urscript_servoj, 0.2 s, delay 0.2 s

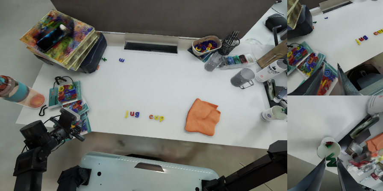R joints -42 139 147 -86 -1 -91, 372 -637 125, 15 -14 -98, 74 -64 20, 27. L joints 28 49 36 -37 33 44, 250 316 131, 70 -27 -66, -44 -89 -11, 32. Camera 157 11 739, 36 4 -93, 8 -100 -1
servoj([-0.7264, 2.4182, 2.5716, -1.5003, -0.0213, -1.5968]) # right
rq_move(177) # right
servoj([0.4859, 0.8575, 0.6225, -0.6472, 0.5787, 0.7642]) # left
rq_move(163) # left

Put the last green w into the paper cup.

servoj([-0.7278, 2.4963, 2.5584, -1.4875, -0.0237, -1.5994]) # right
rq_move(255) # right
rq_move(164) # left
